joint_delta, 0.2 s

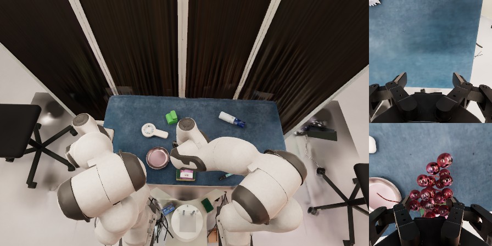R joints 12 -5 27 -152 4 148 5, 328 15 127, 0 0 -100, -24 -97 -1, 60. L joints 58 -13 -29 -158 -12 146 85, 332 448 141, 0 0 -100, -100 1 0, 85. Camera -82 26 1231, 47 0 -88, 2 -100 1

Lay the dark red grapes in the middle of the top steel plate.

R511539519543469490560461 L500500500500500500500501
